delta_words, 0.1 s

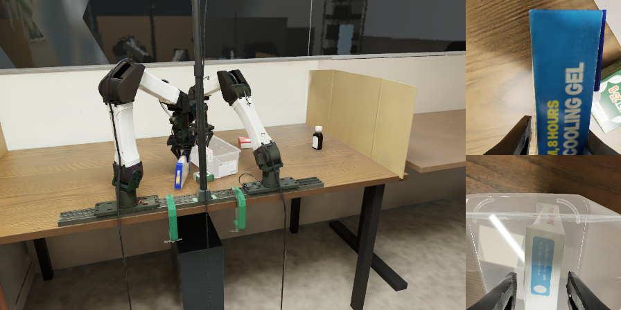R -140 521 1447, 2 100 -3, 84 0 54, 37. L -191 493 1214, -1 98 18, 100 2 -6, 25. Camera 577, 0 36 93, 100 0 0

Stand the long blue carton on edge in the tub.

R left 5 up 31 away 3 tipaway 1 tipleft 1 close 1 L left 4 up 34 away 2 tipright 1 close 2
